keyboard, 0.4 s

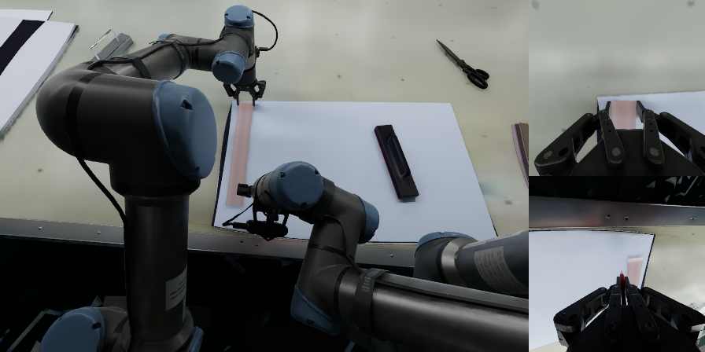R -17 646 253, -22 93 31, -97 -25 6, 10. L -65 729 642, -1 100 0, 100 1 -6, 51. Camera 748, 0 90 43, 100 0 0

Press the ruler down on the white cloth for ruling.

R> x10 L> d9 s1 x10
